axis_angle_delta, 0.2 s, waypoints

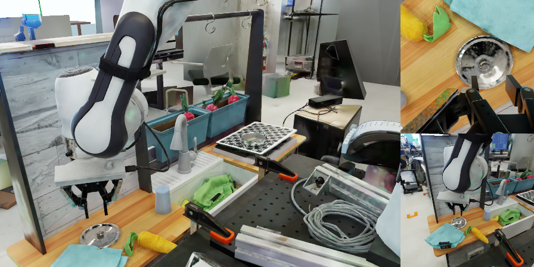R 616 190 79, 6 -4 -100, 53 85 0, 36. Camera -7 520 554, 61 -69 -38, -75 -66 0

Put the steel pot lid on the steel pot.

position: 0.1 -0.1 -0.7; rotation: 0.26 -0.69 0.67 0.1; gripper: 3.6
